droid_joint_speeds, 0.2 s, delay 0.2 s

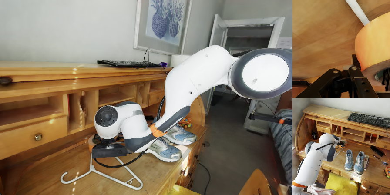R joints 1 62 9 -70 -76 139 106, 831 9 49, 49 -51 -70, 71 70 -2, 27. Camera 345 464 473, 52 -81 -26, -83 -56 9

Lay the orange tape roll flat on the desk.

[-0.01, 0.02, 0.02, 0.02, 0.00, -0.02, -0.02, 1.00]
